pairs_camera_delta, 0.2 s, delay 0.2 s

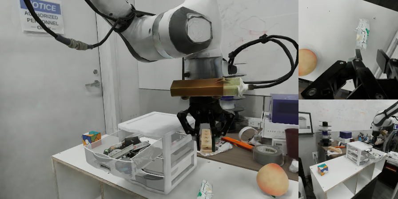R 143 117 514, 8 98 16, -93 2 36, 32. Camera 357, -5 -98 -18

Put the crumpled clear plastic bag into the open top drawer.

position x=-4 y=+2 z=+8 rotation rx=+0.6 ry=+0.1 rz=+2.1 grip=-1
